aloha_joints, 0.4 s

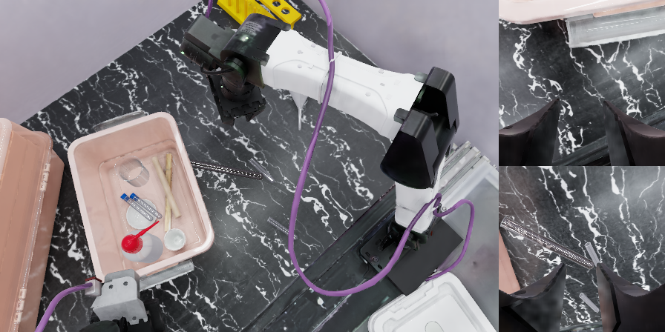R joints 17 115 106 -67 8 38, 398 -183 139, 26 -7 -96, -35 -94 -3, 32. L joints -30 57 45 -44 0 -1, 206 188 133, 49 -27 -83, -49 -87 0, 45. Camera 152 6 776, 23 -20 -95, -66 -76 1
[-0.515, 0.995, 0.790, -0.770, -0.002, -0.009, 0.50, 0.299, 2.013, 1.855, -1.174, 0.138, 0.655, 0.35]

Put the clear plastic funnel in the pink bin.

[-0.515, 0.995, 0.790, -0.770, -0.002, -0.009, 0.50, 0.178, 1.889, 1.649, -1.054, 0.194, 0.663, 0.33]
